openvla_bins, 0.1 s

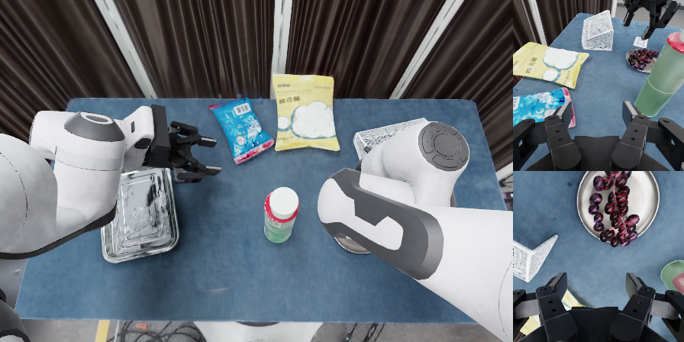R 213 26 773, -9 18 98, -69 70 -19, 68. L -97 -32 766, 82 9 57, 21 87 -44, 60. Camera 863, -2 -39 -92

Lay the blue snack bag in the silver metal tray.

122 120 130 130 125 120 81 127 125 132 127 123 129 180
